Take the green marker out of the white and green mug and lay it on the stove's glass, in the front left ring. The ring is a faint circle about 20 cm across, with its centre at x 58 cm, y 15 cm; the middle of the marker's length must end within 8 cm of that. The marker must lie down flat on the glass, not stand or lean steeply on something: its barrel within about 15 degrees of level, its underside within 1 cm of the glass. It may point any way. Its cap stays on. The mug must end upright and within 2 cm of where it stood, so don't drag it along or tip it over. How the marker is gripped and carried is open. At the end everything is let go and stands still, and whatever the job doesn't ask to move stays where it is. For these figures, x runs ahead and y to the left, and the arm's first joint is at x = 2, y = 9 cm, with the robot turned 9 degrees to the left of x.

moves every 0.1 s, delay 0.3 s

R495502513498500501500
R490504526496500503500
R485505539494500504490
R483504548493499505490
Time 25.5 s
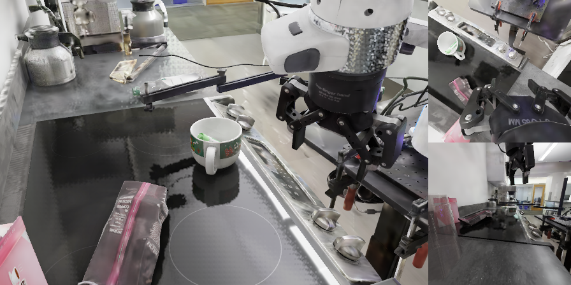C532 R540571351509597525576509436089e612453411

R484501551492499505493
R487500551492499505494
R489500549491499505494
R490501547491499505495
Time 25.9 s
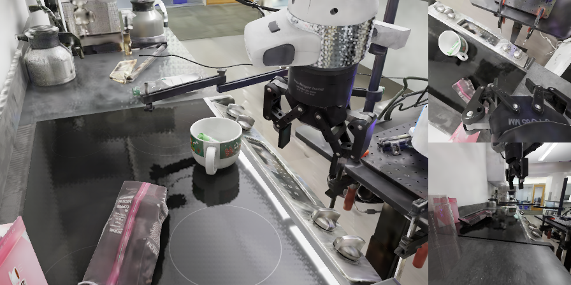C532 R533574362506598519575509435079e614452414

R490502546491499505495
R490502546491499505495
R489502545491499505495
R489503544491499506494
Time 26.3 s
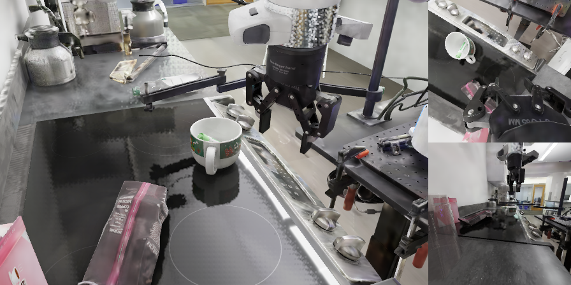C532 R528576376501599513575508434073e617451419

R488503544491499506494
R489503543491499505495
R488504543491499505494
R487504543491499506494
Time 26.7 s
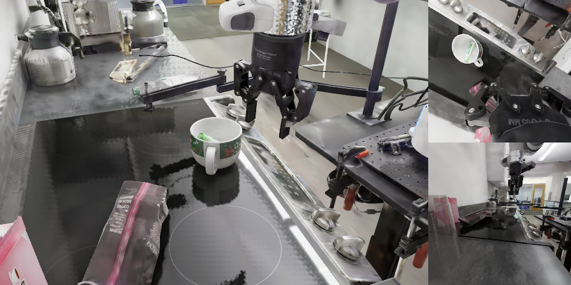C532 R523578390496600505575506434062e619450423

R486504543491499506494
R486505544491499506493
R485507544492499506494
R483509543492499506494
